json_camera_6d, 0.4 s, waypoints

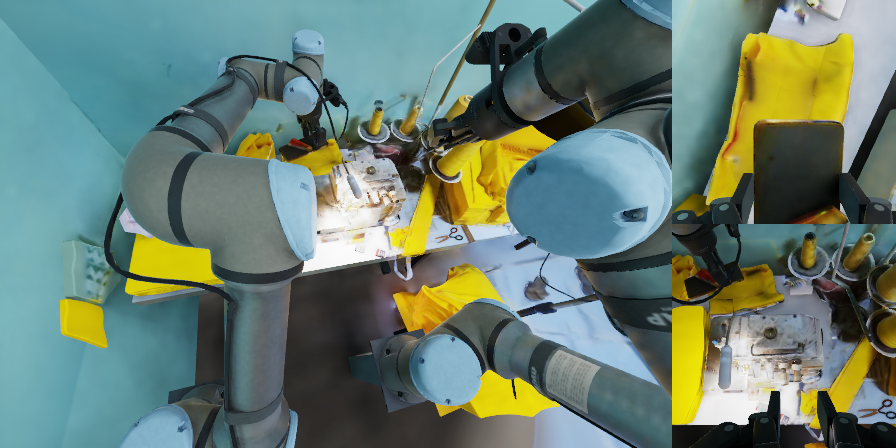R 204 -156 473, -19 4 98, 97 -13 19, 32. L -84 -288 841, -4 44 90, 58 74 -33, 68. Camera 740, 10 -49 -86
{"right": {"position": [0.204, -0.156, 0.473], "rotation": [-0.137, -0.991, 0.011, 0.972, -0.132, 0.194], "gripper": 0.032}, "left": {"position": [-0.084, -0.288, 0.841], "rotation": [0.813, -0.508, 0.283, 0.580, 0.743, -0.334], "gripper": 0.068}}

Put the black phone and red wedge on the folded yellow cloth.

{"right": {"position": [0.204, -0.156, 0.473], "rotation": [-0.137, -0.991, 0.012, 0.972, -0.132, 0.194], "gripper": 0.032}, "left": {"position": [-0.058, -0.298, 0.879], "rotation": [0.804, -0.520, 0.287, 0.592, 0.741, -0.317], "gripper": 0.050}}
